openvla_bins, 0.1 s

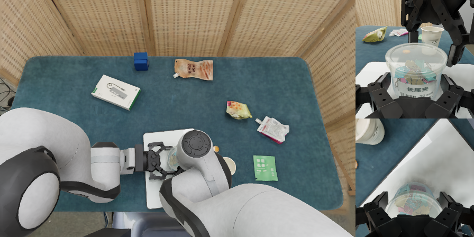R 35 174 794, -2 35 94, -64 71 -28, 85. L -18 164 825, 95 3 31, 9 93 -36, 82. Camera 869, 2 -36 -93

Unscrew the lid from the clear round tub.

128 128 128 128 128 128 255 128 128 128 128 128 128 179
